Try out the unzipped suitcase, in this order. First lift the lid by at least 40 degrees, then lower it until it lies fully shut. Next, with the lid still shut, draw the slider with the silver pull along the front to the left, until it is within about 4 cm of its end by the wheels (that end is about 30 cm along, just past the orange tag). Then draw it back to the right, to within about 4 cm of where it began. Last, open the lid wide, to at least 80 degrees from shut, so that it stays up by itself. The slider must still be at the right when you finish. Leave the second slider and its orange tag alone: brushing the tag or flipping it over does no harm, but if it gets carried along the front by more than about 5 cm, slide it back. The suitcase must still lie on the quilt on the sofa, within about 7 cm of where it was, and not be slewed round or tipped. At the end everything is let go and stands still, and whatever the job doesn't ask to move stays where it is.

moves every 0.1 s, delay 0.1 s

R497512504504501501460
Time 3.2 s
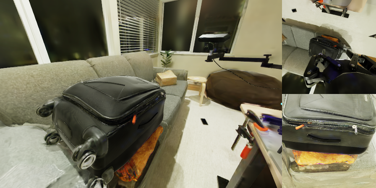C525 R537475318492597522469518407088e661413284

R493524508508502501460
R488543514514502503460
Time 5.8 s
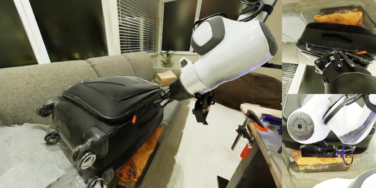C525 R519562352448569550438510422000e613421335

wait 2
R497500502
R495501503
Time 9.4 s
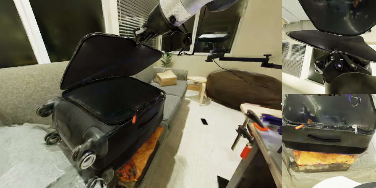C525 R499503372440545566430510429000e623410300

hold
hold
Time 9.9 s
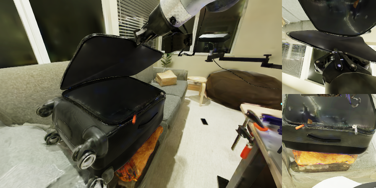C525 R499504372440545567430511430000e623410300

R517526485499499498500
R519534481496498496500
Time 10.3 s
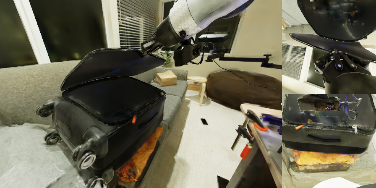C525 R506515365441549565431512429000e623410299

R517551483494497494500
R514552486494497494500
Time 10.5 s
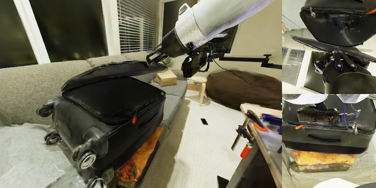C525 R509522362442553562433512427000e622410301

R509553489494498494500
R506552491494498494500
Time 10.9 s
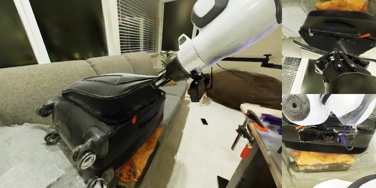C525 R515547356446565554436511424000e616414320

R498528498497498498500
R498522499498499498500
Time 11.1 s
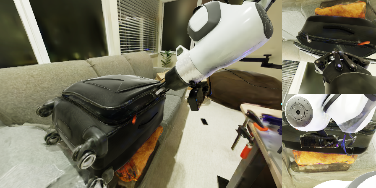C525 R515554355447568551437510423000e614418328

R499514499
R499510499
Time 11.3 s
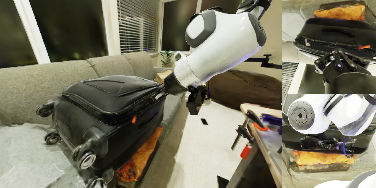C525 R515558355448569550438510422000e612420332

R501506498
R503505497
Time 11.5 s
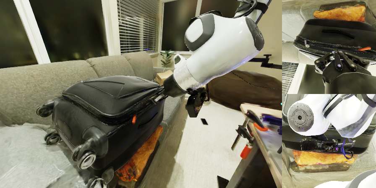C525 R515560355448569550438510422000e611421334

R506504494
R509503492
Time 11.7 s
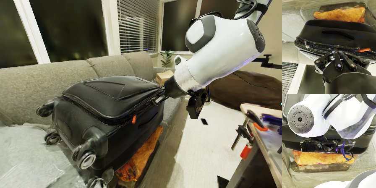C525 R515561354448569550438510422000e611421334

R509502491
R508501493
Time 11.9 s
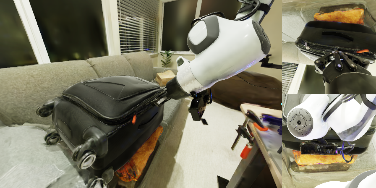C525 R517561353448569550438510422000e611421334

R503501497
R502501499
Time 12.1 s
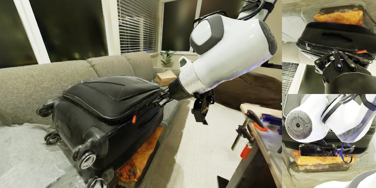C525 R518561352448569550438510422000e611420332

hold
hold
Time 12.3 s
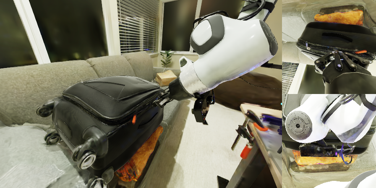C525 R518561352448569551438510422000e611420332

hold
hold
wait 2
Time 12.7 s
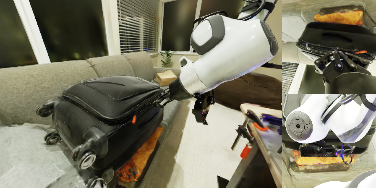C525 R518562352448569550438510422000e611420332

hold
hold
R509501510498500499540
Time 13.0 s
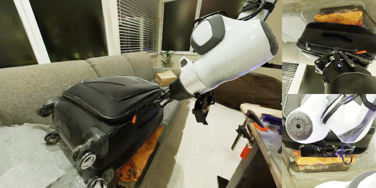C525 R519562352448569550438510422000e611420332

R518502520496500498540
R529503534494500496539
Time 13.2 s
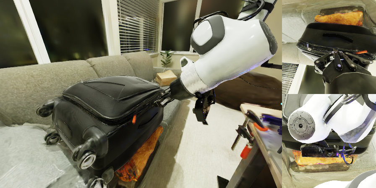C525 R521562354449570549438509422007e613420333

R532503539492500496530
R532503542492500496520
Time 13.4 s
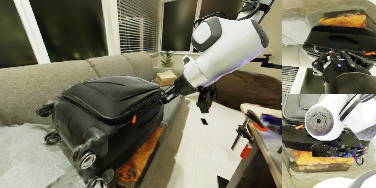C525 R528563361451574546438507422026e616419334

R531503543492500496511
R517505535493499497500
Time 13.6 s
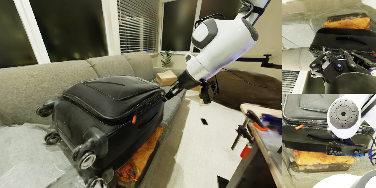C525 R535563371454578542437505422041e620420337

R504507530494499498500
R491508519496499498500
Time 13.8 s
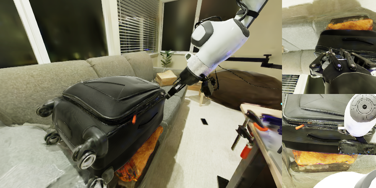C525 R539564377455581538438503422042e622421340

R488507511497500498500
R487504504e496508509
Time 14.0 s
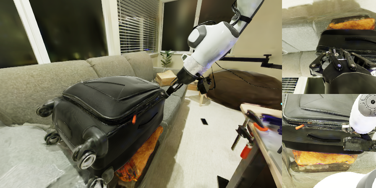C525 R539566382456583535438501422042e622424345

R491503503e499506508
R498503503
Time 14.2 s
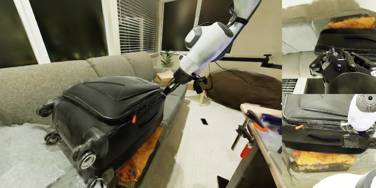C525 R535566382457583535438500422042e621425346

R498501501
R498500499
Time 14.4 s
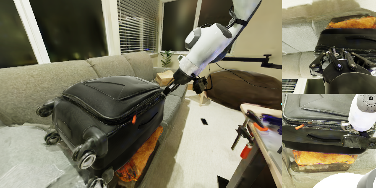C525 R535567383457583534438500422042e621426347

hold
hold
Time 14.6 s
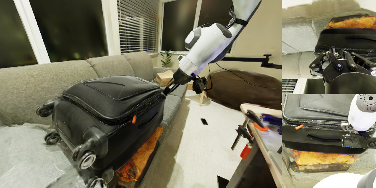C525 R535567383457583534438500422042e621426347

hold
R498500500499500500460
R498500500499500499460
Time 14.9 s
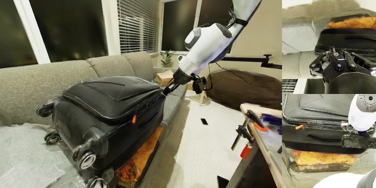C525 R535567383457583534438500422041e621426347

R499500501500499499461
R500501501500500500471
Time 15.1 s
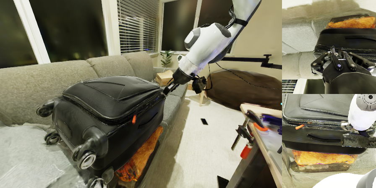C525 R535567383457584534438500422026e621426347

R497499494500500500477
R494497488500500500477
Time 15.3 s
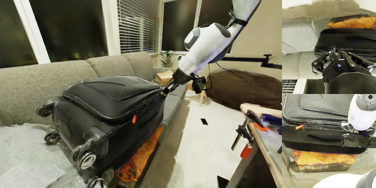C525 R535567383457584534438500422023e621426347

R486494474499500499478
R480492464
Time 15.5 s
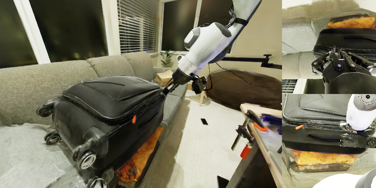C525 R533566380457584534438500422023e620425346

R474491455496499495490
R473492454495499493490
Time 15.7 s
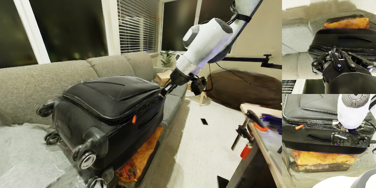C525 R530565375458584533438500422023e618424343

R482494470495499494490
R483495472496500495490
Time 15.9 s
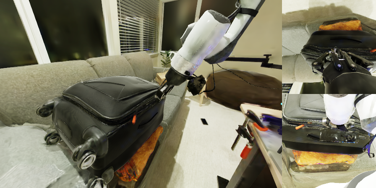C525 R523563364462588530438500421022e613422337

R489497483497500496490
R480495469496500495490
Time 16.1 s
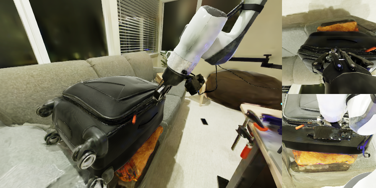C525 R521563360465590528438500422022e611421334

R485496476497500496490
R478496467495499494490
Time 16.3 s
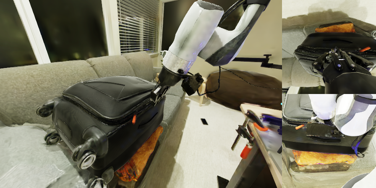C525 R519562356468591527438501422021e610421333

R472496459493499493490
R464496450493500493490
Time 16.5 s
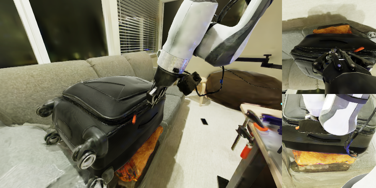C525 R514561349472593523438501422022e608421331

R463498450495500494490
R468500459497499498490
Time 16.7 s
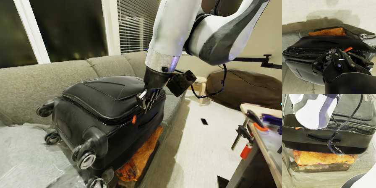C525 R506561338478596519438501422022e605423331

R471500465
R479501476
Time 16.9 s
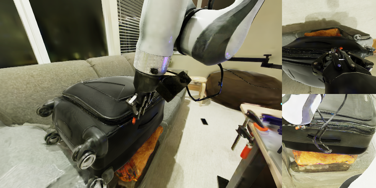C525 R500561330479596518438501421022e601425332

R484501482e487505493
R491500491e493502494
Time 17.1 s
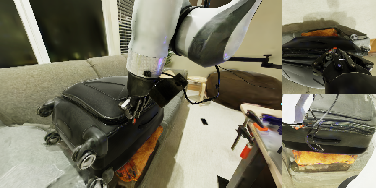C525 R497561326479596517438501421022e598426331

R495500496
hold
